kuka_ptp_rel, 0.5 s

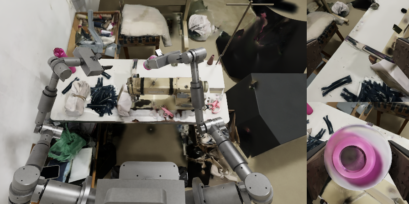R joints 162 -105 -68 -71 17 95 -5, 654 -35 326, 46 48 -75, 53 -82 -20, 51. L joints 36 83 -87 -91 -46 85 17, 647 229 327, 50 -53 -69, -82 -55 -17, 78. Camera 49 -46 1207, 37 1 -93, 1 -100 -1

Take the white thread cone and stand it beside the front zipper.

R: PTP_REL {A1 1.90, A2 6.78, A3 3.08, A4 6.92, A5 20.42, A6 8.27, A7 -23.32}
R: GRIP(12.6)
L: PTP_REL {A1 -24.49, A2 4.38, A3 6.40, A4 26.76, A5 -14.82, A6 10.52, A7 18.69}
L: GRIP(78.0)
